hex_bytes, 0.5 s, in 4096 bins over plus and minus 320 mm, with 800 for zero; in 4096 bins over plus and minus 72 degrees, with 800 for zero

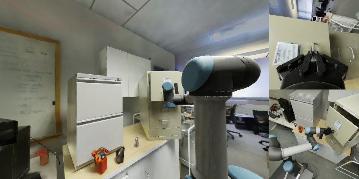R 340 6 936, 35 15 92, 2 99 -17, 11. Camera 543, 0 -3 100, 100 2 0

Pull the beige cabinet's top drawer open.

91786F5AC800800800FFF
